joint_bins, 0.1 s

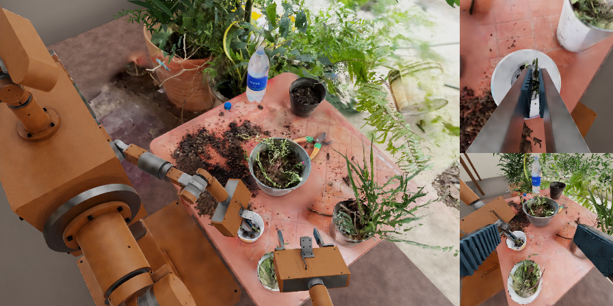R joints 104 -73 -55 -104 73 110 -60, 386 -343 297, 44 75 -50, 86 -50 0, 88. L joints -94 -118 157 -75 13 73 -13, 346 -190 90, 27 -42 -86, -82 -57 2, 7. Camera 67 -482 1189, 30 43 -85, 82 -57 0

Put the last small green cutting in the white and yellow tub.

128 128 128 128 128 128 128 255 129 129 127 136 129 121 128 14
